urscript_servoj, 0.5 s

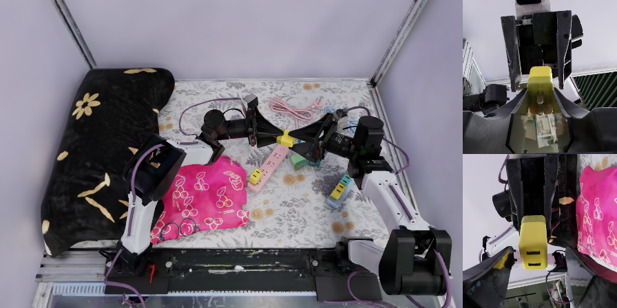R joints -2 66 39 7 -56 72, 290 -151 254, 54 82 -19, -9 -17 -98, 57. L joints -36 121 69 68 52 -107, 310 -110 251, 1 -99 15, 4 15 99, 27. Camera -178 19 964, 51 1 -86, 0 -100 -1
servoj([-0.0300, 1.1543, 0.6828, 0.1168, -0.9815, 1.2650]) # right
rq_move(86) # right
servoj([-0.6199, 2.1072, 1.2034, 1.1873, 0.9133, -1.8632]) # left
rq_move(177) # left

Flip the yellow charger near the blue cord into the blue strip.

servoj([-0.0231, 1.1555, 0.6840, 0.1562, -0.9706, 1.2655]) # right
rq_move(220) # left
